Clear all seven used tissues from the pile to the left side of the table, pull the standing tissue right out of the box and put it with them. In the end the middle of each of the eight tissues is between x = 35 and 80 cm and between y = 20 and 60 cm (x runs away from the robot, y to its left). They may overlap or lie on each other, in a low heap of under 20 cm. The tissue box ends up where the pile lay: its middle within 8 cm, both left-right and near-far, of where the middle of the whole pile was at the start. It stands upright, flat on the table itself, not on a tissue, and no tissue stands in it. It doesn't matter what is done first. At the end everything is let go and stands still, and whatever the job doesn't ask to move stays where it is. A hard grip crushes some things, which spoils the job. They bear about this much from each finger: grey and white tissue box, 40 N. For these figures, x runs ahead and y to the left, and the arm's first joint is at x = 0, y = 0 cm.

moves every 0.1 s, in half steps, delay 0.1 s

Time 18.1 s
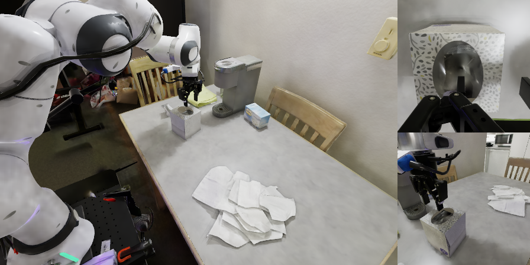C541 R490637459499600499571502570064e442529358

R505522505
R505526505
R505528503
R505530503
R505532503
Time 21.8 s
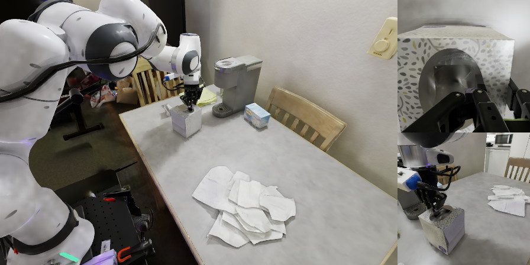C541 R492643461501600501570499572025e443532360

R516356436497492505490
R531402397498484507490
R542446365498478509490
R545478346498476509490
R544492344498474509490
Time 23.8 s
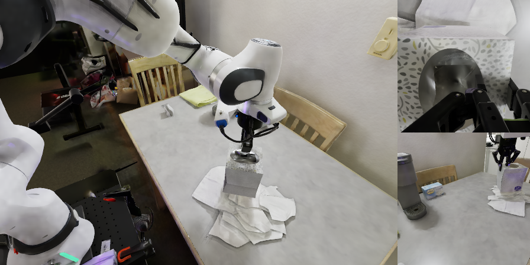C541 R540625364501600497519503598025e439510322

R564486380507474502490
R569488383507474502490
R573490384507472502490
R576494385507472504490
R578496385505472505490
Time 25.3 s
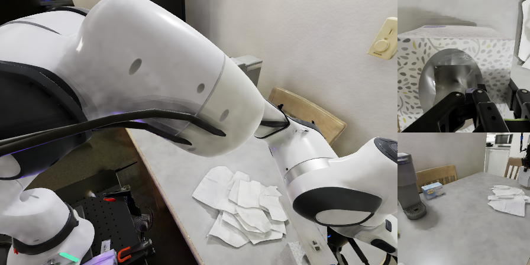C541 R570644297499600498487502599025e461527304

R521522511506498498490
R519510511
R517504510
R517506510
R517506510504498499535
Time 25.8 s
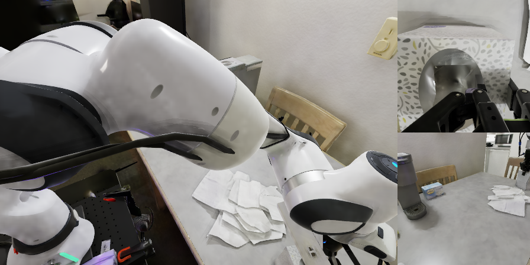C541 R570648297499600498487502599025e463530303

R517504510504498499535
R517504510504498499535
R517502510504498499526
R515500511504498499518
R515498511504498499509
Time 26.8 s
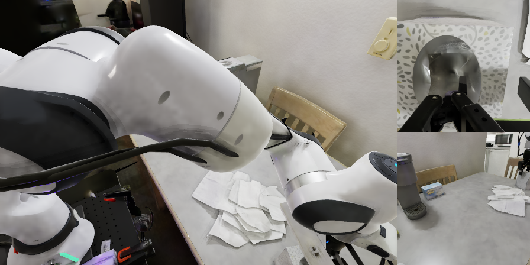C541 R573649298501600499486501599061e465531303

R494498502
R494498500
R494498500
R496498499
R498498501
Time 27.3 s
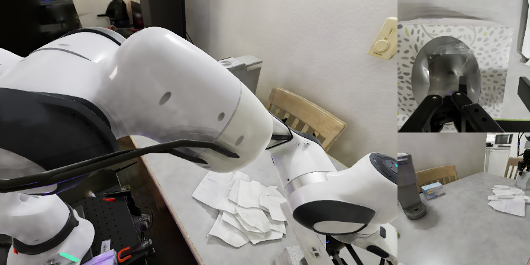C541 R573649298500600500486500599061e465532303

R498496501
hold
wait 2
R498472501
R498448501
R502412516500498500500
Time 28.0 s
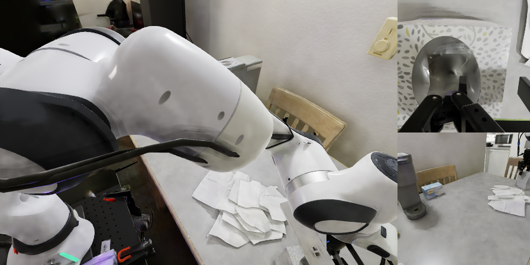C541 R573648298500600500486500599061e464531303

R504386532500496500500
R511412576500484500492
R519450613500474500492
R526498640500466500488
R532532647498462501493
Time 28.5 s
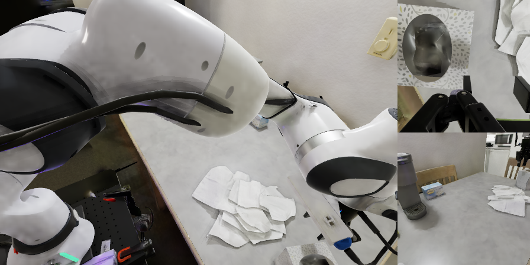C541 R575632310500600501478499598051e462528307

R535576621496468501494
R538610589496478499500
R535634547496488499500
R536644518495494495500
R535622499494496493500
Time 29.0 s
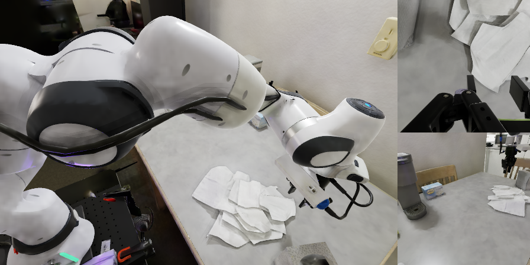C541 R577645333497600502463497593044e468536314

R531594492494498493500
R529554492494498493500
R527524491494498493500
R525506492494498493500
R521502493494498493500
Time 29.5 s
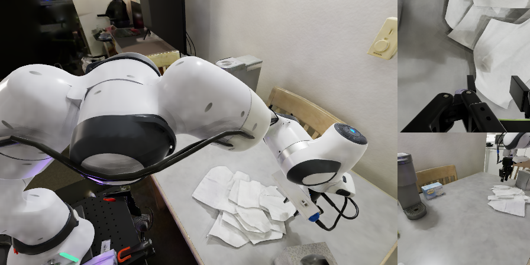C541 R578660334497600503462496593044e473544314

R516504492494498493500
R513508493494498493500
R511510493495500495500
R507508496
R505506497
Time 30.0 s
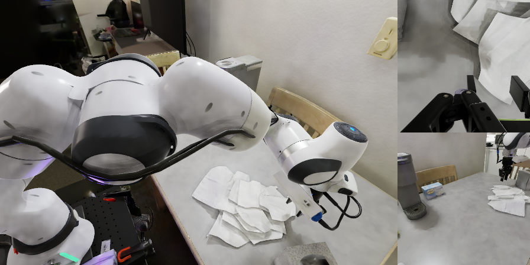C541 R580659333499600501461499592044e473545314

R504502499
hold
hold
hold
hold
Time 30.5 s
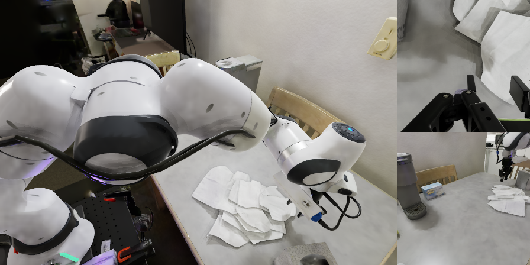C541 R581660333500600500462500592044e473545315

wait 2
R501504498
R503510495
R504514493500502500500
R506518490500504500500
R508518490
R509520494
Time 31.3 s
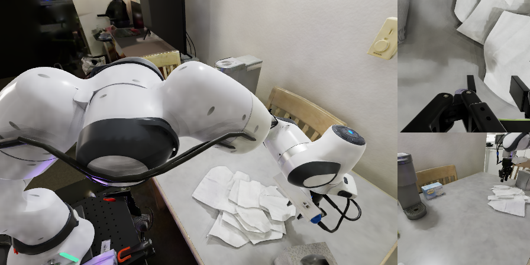C541 R581662331499600500463500593044e474546315

R507520496
R506518498
R504518499
R504518499
R504516499
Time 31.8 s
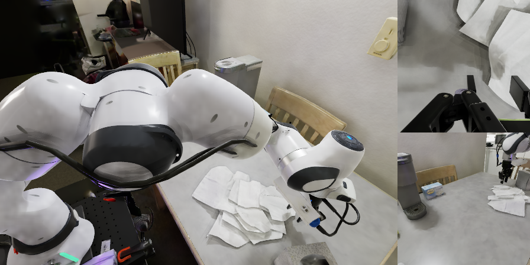C541 R582665331499600500464500593044e475549314

R504516499
R504518499
R502516499
R502516499
R502518501
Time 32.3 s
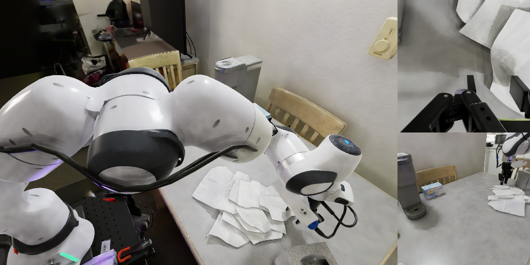C541 R582668331499600500464500593044e476551314

R504514501
R504516499
R504518499
R504516499
R502518499
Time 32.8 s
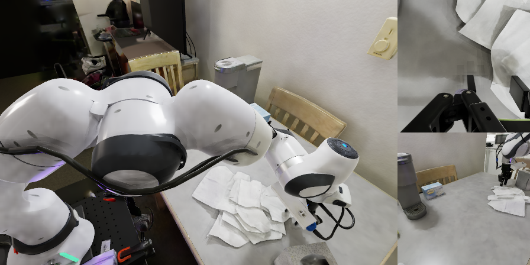C541 R582671331499600500464500593044e476552314

R502518499
R502518499
R502522499
R502528499
R502530499
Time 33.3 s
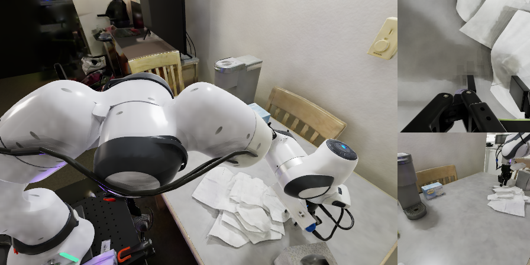C541 R582672331500600500464500593044e477553315

R502536499
R500500500
hold
hold
hold
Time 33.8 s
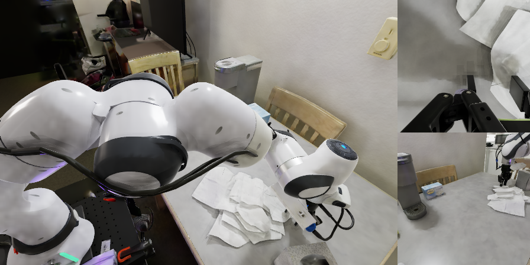C541 R582672331500600500464500593044e477553315

R498504501500500500460
R498508501500500500460
R498508499500500500460
R499508496500500500469
R496508493501500502477
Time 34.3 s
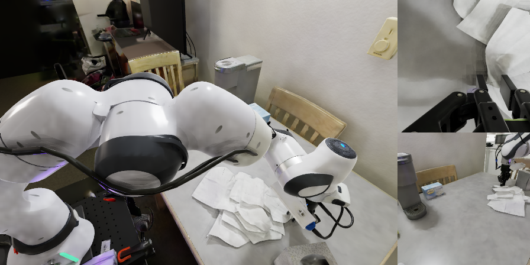C541 R582672332500600500464500593014e477553315

R496508493501500502486
R496508493501500502488
R496508493501500502488
R496508493501500502488
R496508493
R496508493
R494482493
R490456494
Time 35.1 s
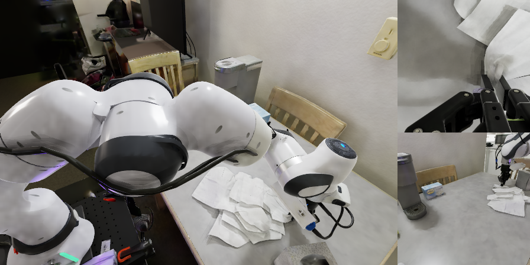C541 R582672332500600500464500593012e476552315

R476414496
R458376498
R409380507501512504490
R361400515502522506490
R326436520502528506490
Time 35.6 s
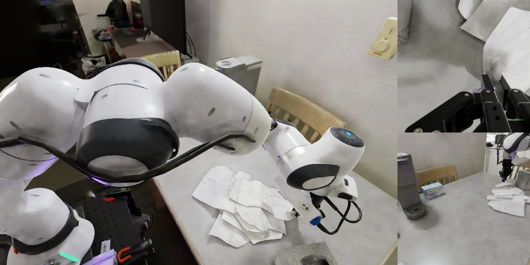C541 R579659331501600499468502595012e471542315

R312462524503532503490
R326486522505526503490
R343498518504520501490
R377506511504512501490
R405510508502508499490
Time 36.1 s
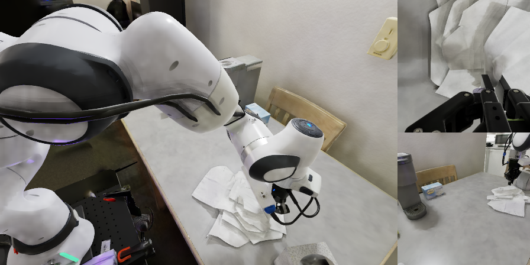C541 R556659334499600499480501598012e461527315

R436500508502504499529
R461490508502504499529
R475480508503502497528
R484476508503502497519
R486476508503502497511
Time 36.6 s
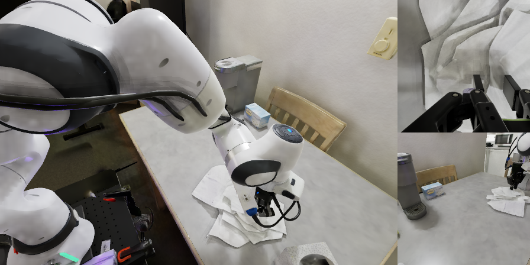C541 R548662334498600499482501598034e458524316

R484478510
R486482508
R489486507
R493494504
hold
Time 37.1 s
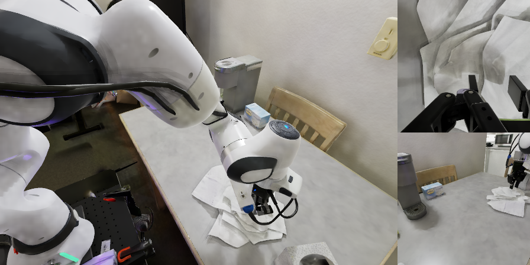C541 R546659335499600500483500599041e456521316

R502504499
R504506499
R504504499
R506504500
R504504501
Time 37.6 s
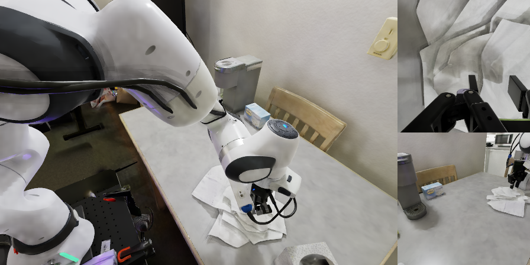C541 R545659335500600500484500599041e455521316

R504504501
R504504501
R504504501
R504504501
R504504501
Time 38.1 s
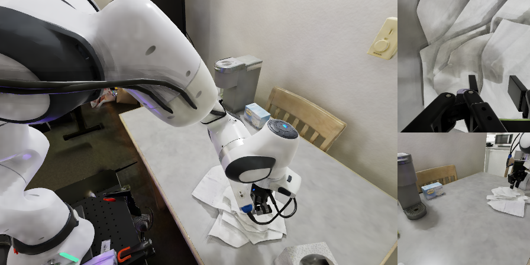C541 R545659335500600500483500599041e455521316

R504502501
R506500500
R504500501
hold
hold
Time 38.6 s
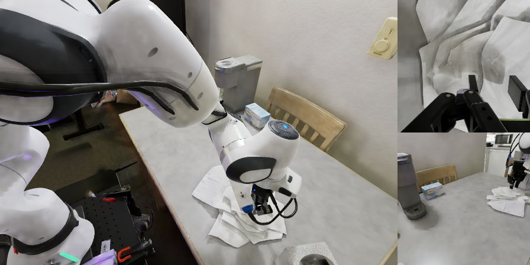C541 R546659335500600500483500599041e456521316

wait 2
R498478499
R498458499
R488438487499506502500
R473422474499510502500
R449438445499524502500
R426462422499536502500
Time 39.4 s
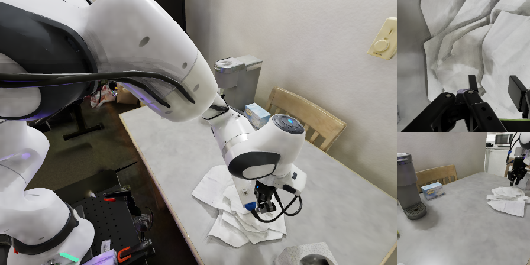C541 R547654334501600501486499599041e453519315

R408490406499544504500
R401508404499548502500
R410526416498546501500
R417538426499540498500
R430554446499528498500
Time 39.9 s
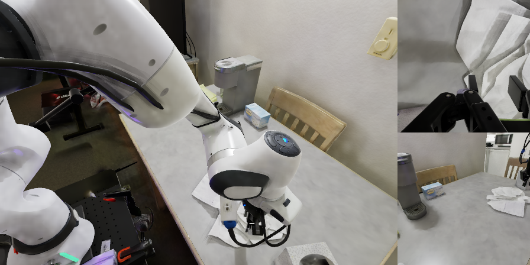C541 R535655316499600500512500599041e447514312

R442566459499518498500
R459560476499510498500
R472554487500506500500
R484534494
R491516498
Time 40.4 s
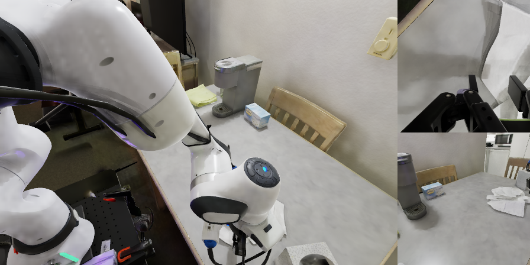C541 R528665310499600500518500598041e449515310

R496504499
hold
R496498499
R494498500
R494498502
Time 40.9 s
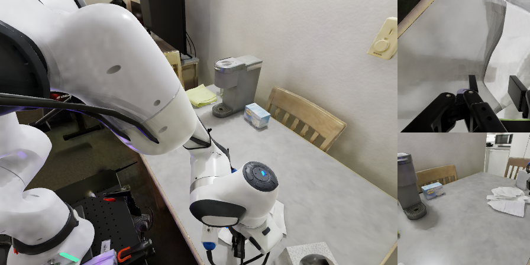C541 R528667310499600500518500598041e450516310

R495498503
R495498503
R496496501
R498496501
R498496499
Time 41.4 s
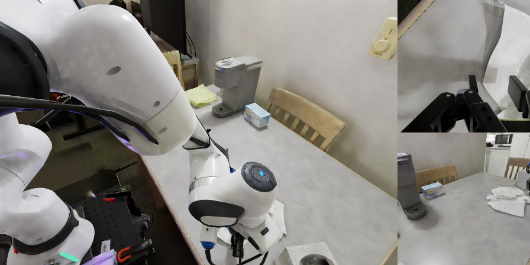C541 R527667310499600501519500598041e450516310

R499496498
hold
hold
hold
hold
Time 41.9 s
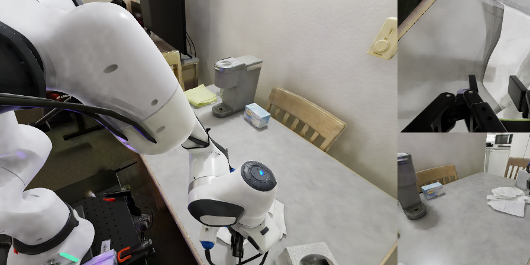C541 R527667310499600500519500598041e450516310

hold
R498506499500502500500
R497512497
R495518497
R497522497500504500500
R499524496
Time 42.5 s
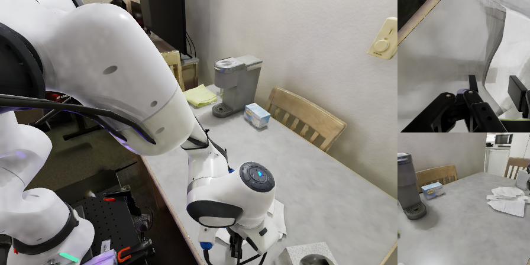C541 R526667310499600500520500598041e450516310

R501528498
R505532497
R506530498
R508532498
R508532498
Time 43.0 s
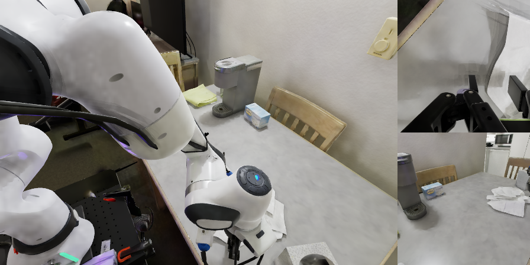C541 R525670309499600500521500598041e451517309

R510530497
R510530497
R512530497
R512530497
R512532499
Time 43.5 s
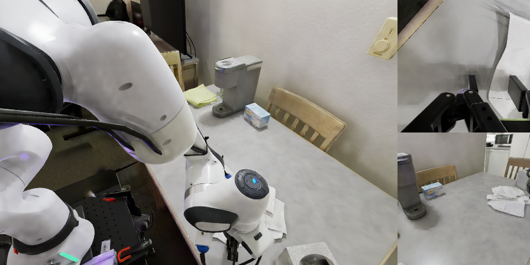C541 R525673310499600501521500598041e453518309

R512534499
R512538497
R512542497
R512548497
R500500500
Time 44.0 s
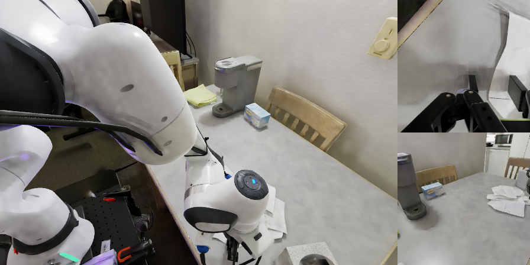C541 R525673310499600501521500598041e453518309

hold
hold
hold
R498504501500500500460
R498508501500500500460
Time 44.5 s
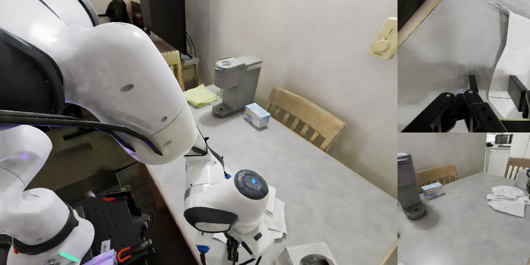C541 R525673310499600501521500598039e453518309

R498508501500500500463
R498510499500500500472
R498510499500500500481
R498510499500500500490
R499508498500500500492
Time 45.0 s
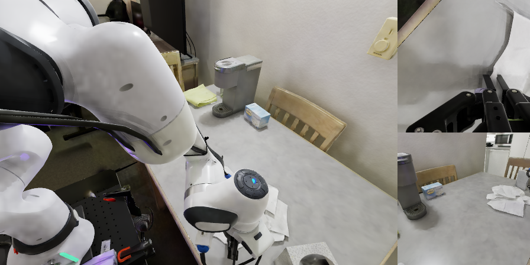C541 R525673310500600501521500598009e453518309

R499508498500500500492
R499508498500500500492
R499508498
R499508498
R499508498
R499508498
R502496508498496501492
R504482515498494501492
R508482539498484501492
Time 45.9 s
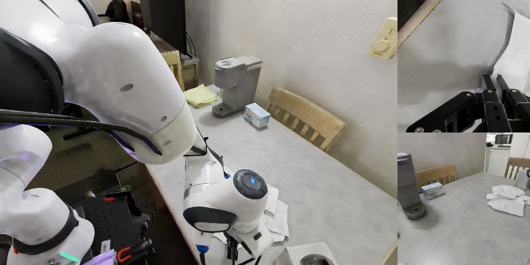C541 R525673310500600500521500598009e453518310

R512484563499474502492
R512484596501464502492
R512484619501460502492
R506486628499458502492
R503488631499458502492
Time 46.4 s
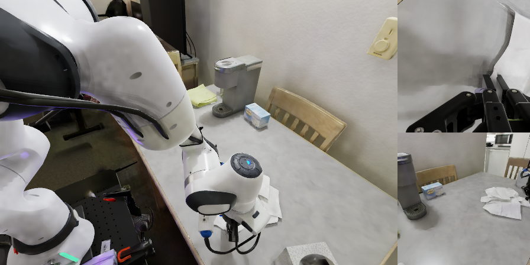C541 R525672323500600500506500600009e453518314

R499488630499460502492
R494488628499462502492
R489488625499466502492
R485488626497468503492
R481488625497470503492
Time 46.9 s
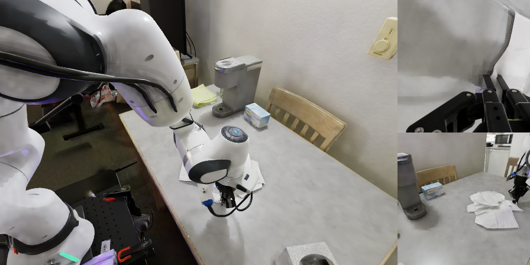C541 R522672348500600501482499598009e452519322

R479488625497470503492
R477488626497472503492
R474488624496472501492
R474488624496472501492
R472490625498472501492
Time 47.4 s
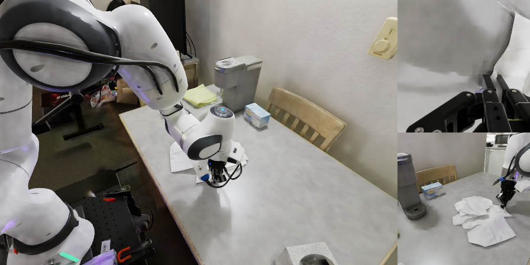C541 R516672372500600501463499593009e451520331

R475490626498468501492
R477490628496466501492
R488488629496458501492
R499488632496452501492
R510490636496442501492
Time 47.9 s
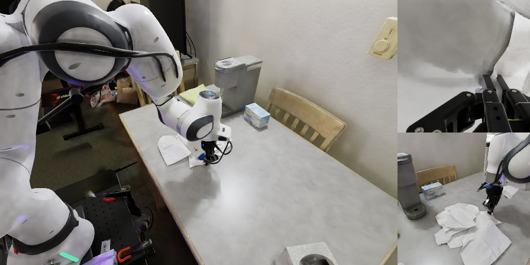C541 R508672398500600501442499581009e451524340

R521492635496438501492
R523494637496432501492
R525494638498430501492
R521494637498430499492
R519494636498430499492
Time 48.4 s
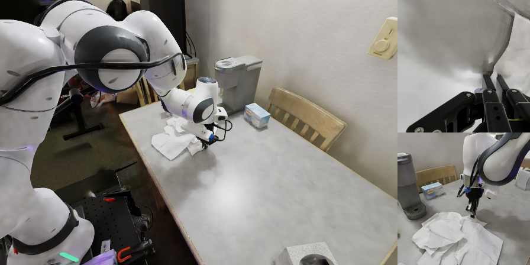C541 R508672419500600500416499555009e453531347

R513492621498438499492
R511492607498446501492
R512490578498460501492
R515488556498470499492
R517488533498482499492
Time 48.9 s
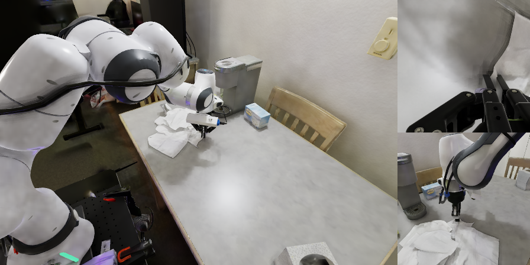C541 R507672438500600501403499524009e456540354

R516488521498488499492
R514488515498492499492
R514488513498494499492
R513488511
R511488512
